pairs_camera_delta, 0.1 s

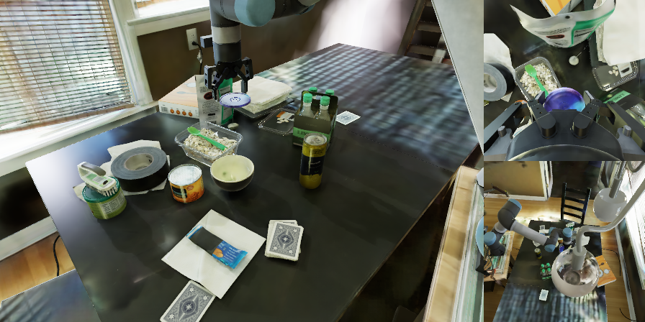R -33 -196 848, 4 80 60, 88 -32 36, 82. Camera 525, -4 -80 -60

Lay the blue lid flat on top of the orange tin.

position x=-61 y=+78 z=-38 rotation rx=-0.1 ry=-3.2 rz=-2.5 grip=-10
